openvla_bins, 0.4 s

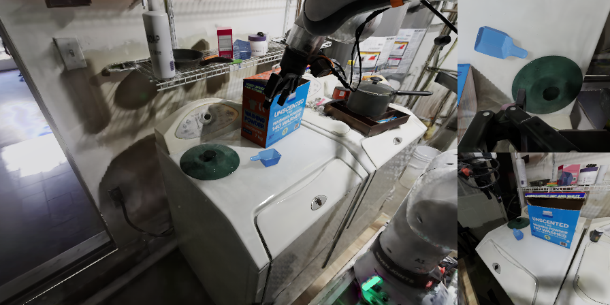R 136 -143 678, -31 74 59, -67 27 -69, 80. Camera 566, 1 -81 -58

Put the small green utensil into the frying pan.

116 49 131 158 149 141 202
